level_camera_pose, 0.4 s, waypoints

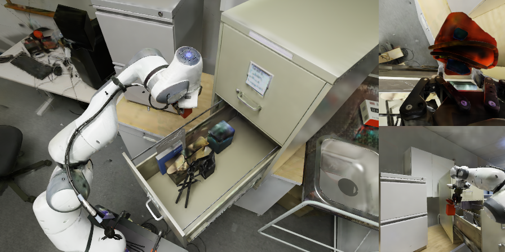R -15 696 602, -2 96 29, 71 -19 68, 56. Camera 1105, 0 81 58, 100 1 0
R496674401498596529571481568056

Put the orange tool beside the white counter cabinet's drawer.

R491710418497599513564492576016
